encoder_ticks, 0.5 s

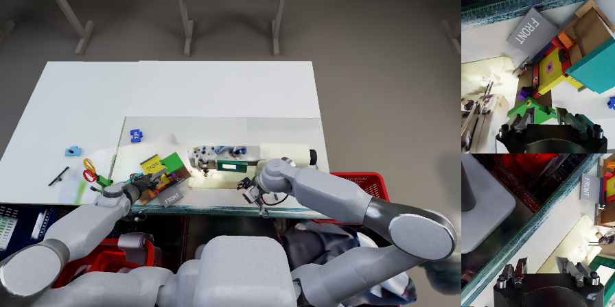R joints -91 -52 71 123 49 -5 -47, 345 -41 208, 9 33 -94, 70 66 29, 45. L joints 64 59 -2 -131 49 3 -9, 427 323 185, 63 -16 -76, 23 97 -2, 32. Camera 59 -20 1171, 43 3 -90, 2 -100 -2
1010,1454,2857,3446,2611,1986,1513,45,2775,2725,2024,558,2610,2086,1950,32

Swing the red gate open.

1010,1454,2857,3446,2611,1986,1513,45,2961,2778,1913,824,2929,2005,1605,32
